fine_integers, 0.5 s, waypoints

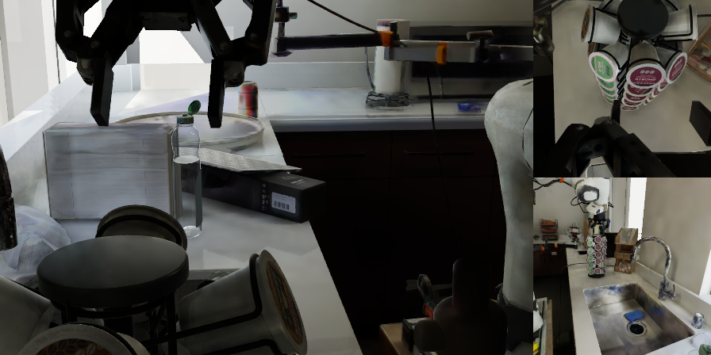R 441 283 382, 11 55 -83, 98 -18 1, 66. Camera 437 719 463, -14 -95 -27, -99 14 0
44135,28328,38194,-20732,-17244,-6436,6629

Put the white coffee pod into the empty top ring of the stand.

done
